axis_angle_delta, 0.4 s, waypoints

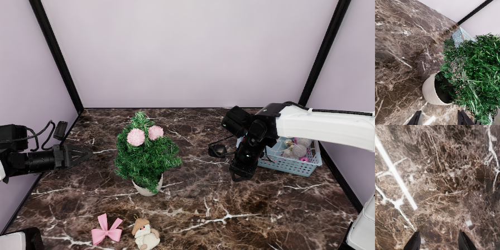R 239 -151 111, 10 14 -98, 91 -41 4, 43. L 258 318 175, 52 -77 -38, -35 -59 72, 35. Camera -179 0 668, 76 1 -65, 1 -100 -1

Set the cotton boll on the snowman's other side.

right position: 9.7 -12.3 1.4; rotation: -0.81 0.58 0.10 10.0; gripper: 4.4
left position: 0.0 0.0 0.0; rotation: -0.09 -0.96 -0.28 0.2; gripper: 3.6
